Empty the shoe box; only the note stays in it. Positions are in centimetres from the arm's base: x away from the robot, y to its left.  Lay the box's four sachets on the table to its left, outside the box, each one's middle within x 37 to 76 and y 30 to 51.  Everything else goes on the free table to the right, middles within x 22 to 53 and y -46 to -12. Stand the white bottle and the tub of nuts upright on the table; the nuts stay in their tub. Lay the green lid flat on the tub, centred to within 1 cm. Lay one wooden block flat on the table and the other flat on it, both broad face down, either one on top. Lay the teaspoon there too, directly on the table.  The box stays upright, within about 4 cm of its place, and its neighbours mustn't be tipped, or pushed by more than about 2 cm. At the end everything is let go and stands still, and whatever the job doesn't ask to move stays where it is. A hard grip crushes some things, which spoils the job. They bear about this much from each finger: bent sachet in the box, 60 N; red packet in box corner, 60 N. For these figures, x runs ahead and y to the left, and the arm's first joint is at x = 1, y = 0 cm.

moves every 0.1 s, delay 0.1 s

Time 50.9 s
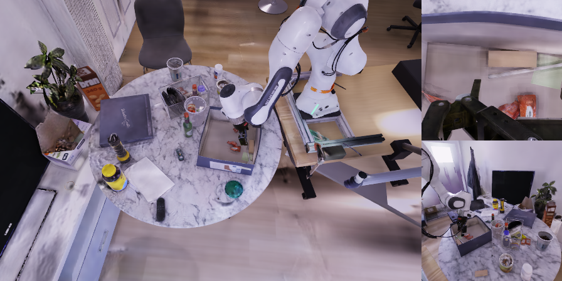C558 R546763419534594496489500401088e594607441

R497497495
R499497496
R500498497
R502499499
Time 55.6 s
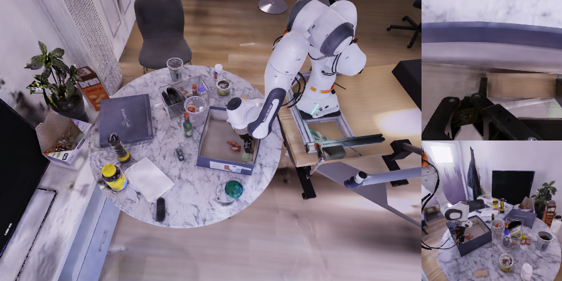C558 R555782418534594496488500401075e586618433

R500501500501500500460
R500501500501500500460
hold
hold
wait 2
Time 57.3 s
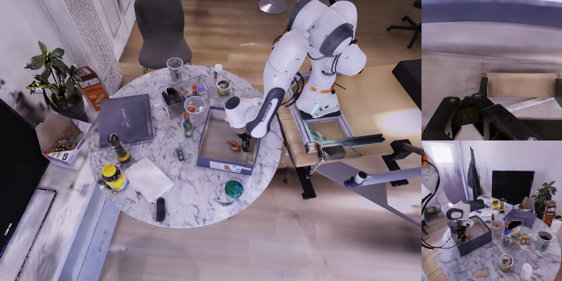C558 R551782420533594497488501401075e586617433

R488478499
R485460500
R484444500
R483425506498497499490
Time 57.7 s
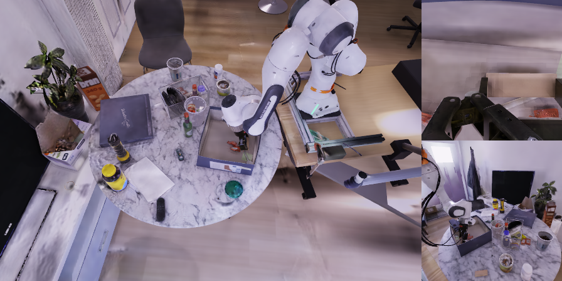C558 R547777422533594498489502401075e587615435

R484413513497494499490
R489410528497488499490
R495412542497483499490
R505426559497478499490
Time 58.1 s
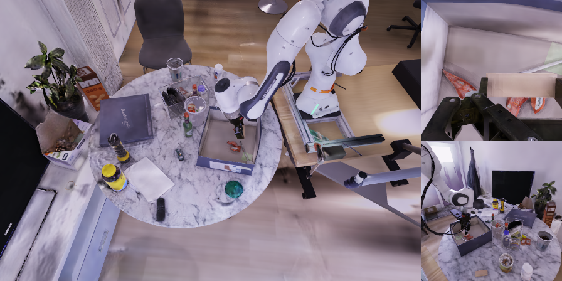C558 R540755427533594502497503400075e596605446

R514439570497473498490
R522459579496470498490
R526472584496468498490
R530487586496467498490
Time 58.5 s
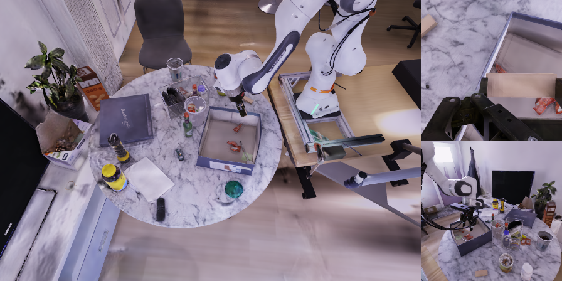C558 R541739450533594512523504403075e607597461

R532495585495466498490
R530509581495467499490
R527520577494468500490
R524538567495470500490
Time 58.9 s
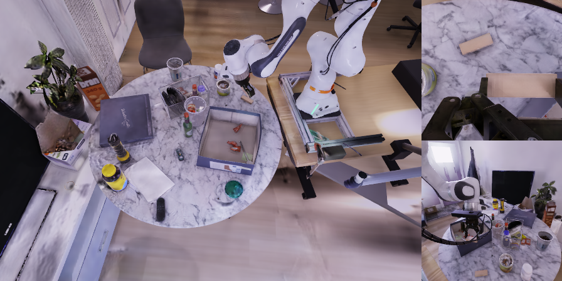C558 R549739478530593522553503415075e614594472

R521551559495472500490
R515561543496477500490
R510567534498481499490
R504566524501486499490
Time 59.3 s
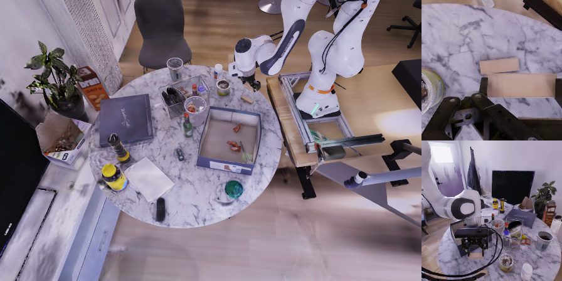C558 R555754496522595524574500432075e606597471

R501565518502491498490
R499557511501495498490e429541475
R496550508501497498490e440539485
R493538506
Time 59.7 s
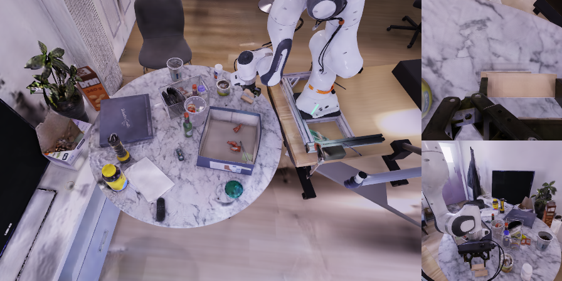C558 R558769499522594527578500437075e590604463

R492529504
R492519501
R493513499
R493509499
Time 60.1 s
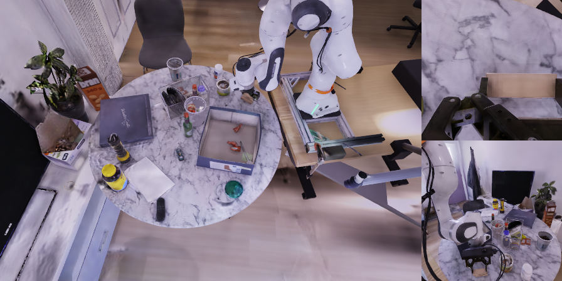C558 R558777501523593529579500439075e580611461

R493506498
R494505498
R494504498
R494504498
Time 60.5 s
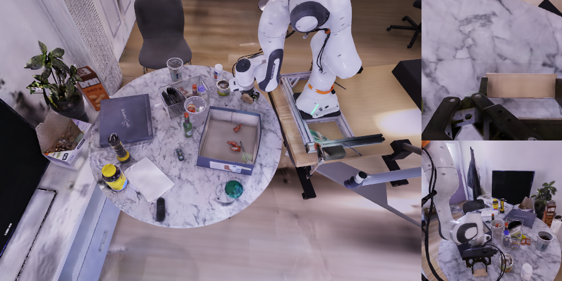C558 R557777501523593529579500439075e579612461

R495504498
R496504499
R497503500
R498502500
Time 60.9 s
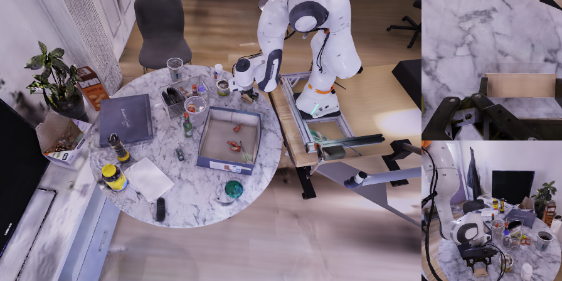C558 R556778500522594527578500437075e579613461

R499500500
hold
hold
hold
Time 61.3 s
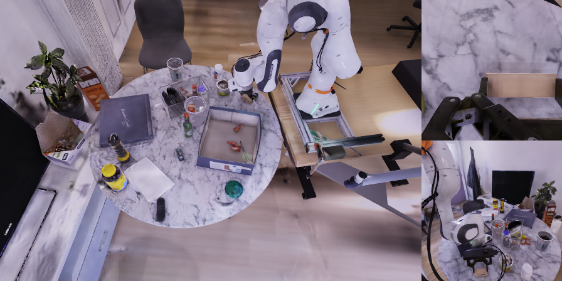C558 R556778500522594527578500438075e578613462

R501499500500500500514
R501499500500500500514
R501499500500500500514
R501499500500500500508
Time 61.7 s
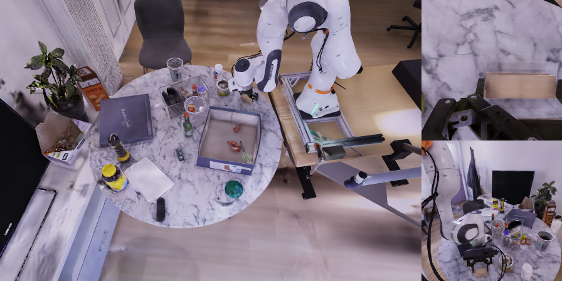C558 R556778500522594527578500438089e579613462

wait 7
R498489497
R496480494
R493463488
R492450483
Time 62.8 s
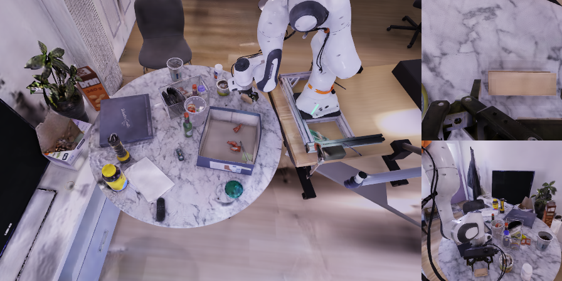C558 R554776500521594528578501438088e583610462

R489436472498498500500
R487427464497496501500
R486426453495493503500
R486428445494491504500
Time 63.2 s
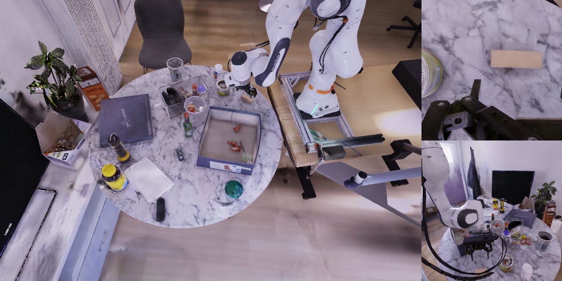C558 R549761493520594527580500441088e595601464

R487440434493488505500
R487451427493485505500
R488470421492483504500
R489484418492482504500
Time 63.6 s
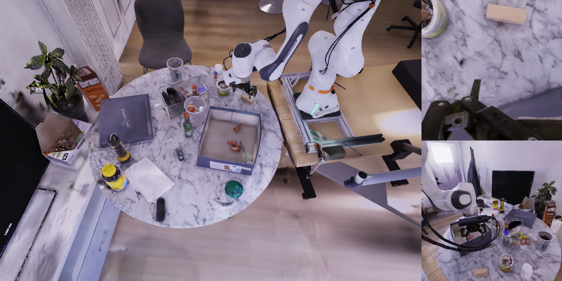C558 R541743470510598520589501454088e614594471

R490500417491482503500
R487511417491481503500
R484520419491482502500
R480526420493482502500
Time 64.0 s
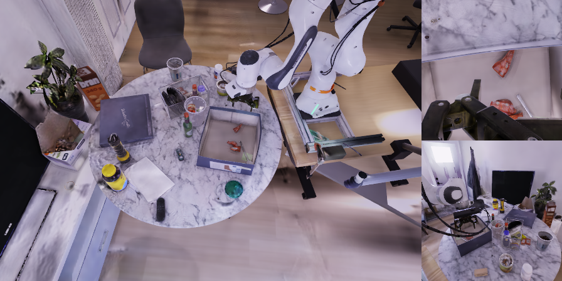C558 R540742446504599510595500469088e615594468

R478533425494484502500
R478537428496486501500
R480541440497489501500
R481543449498491500500
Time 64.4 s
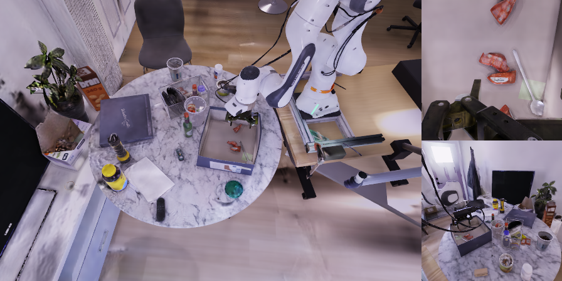C558 R536748424500600501599500484088e607598456

R484542465500494500500
R487539477501497500500
R489528487
R491518492e482513490
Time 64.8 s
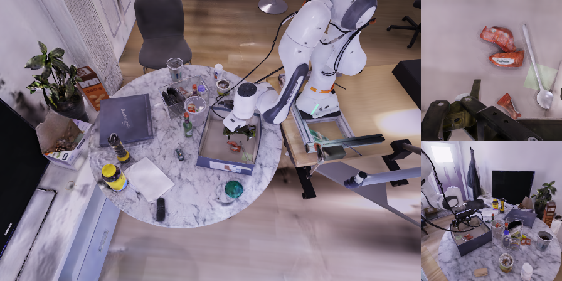C558 R534760413500600501600500490088e599604444

R492509494e488508497
R493504495
R494503496
R495503496
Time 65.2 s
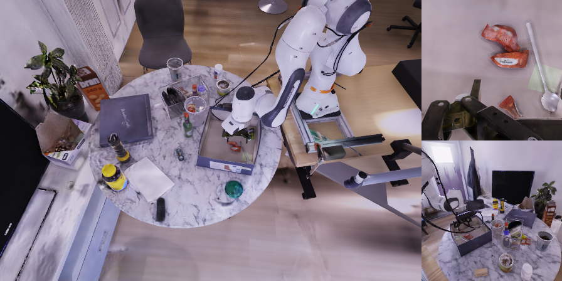C558 R533761413500600500599500490088e596606443

R496503497
R497503498
R498503499
hold
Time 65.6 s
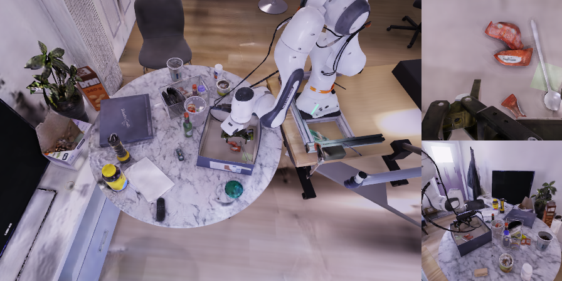C558 R532762412500600500600500491088e595606443

hold
hold
hold
hold
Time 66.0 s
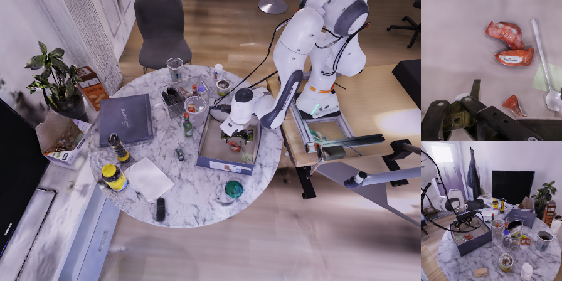C558 R532763412500600501600500491088e594607442

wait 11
R500514503499499500483
R500528505499499500483
R499540507499499500487
R499537506
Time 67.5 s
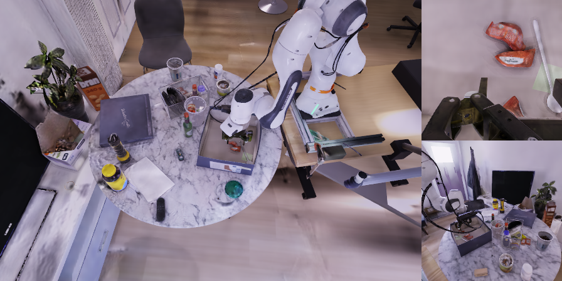C558 R532765412500600500600500491073e593608442

R499537503
R497533499
R496530496
R496527496
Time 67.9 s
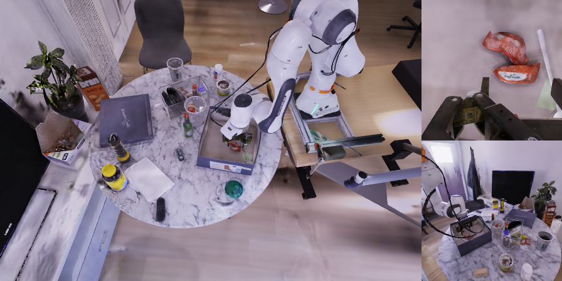C558 R532775414500600501600500491072e587614439

R496524497
R496522498
R496519499
R496517499
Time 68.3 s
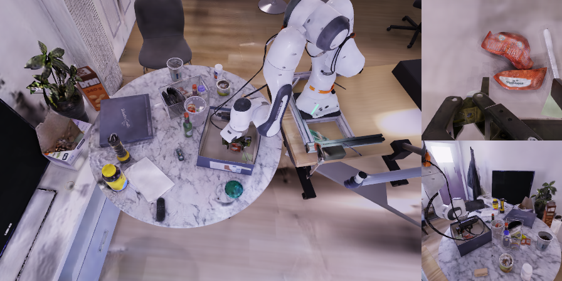C558 R532779414501600501600500491072e583617437

R499514500
R502511501
R504509502
R503508502
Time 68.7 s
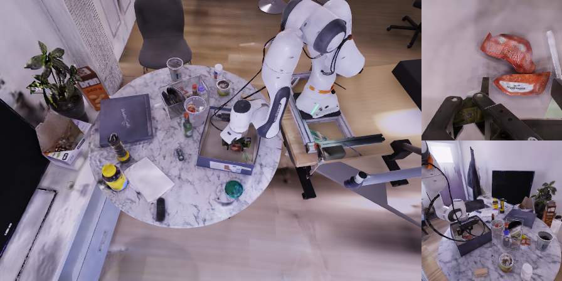C558 R533782414501600501600499491072e582619437

R502506502
R502506503
R501505503
R502505502
R502505502
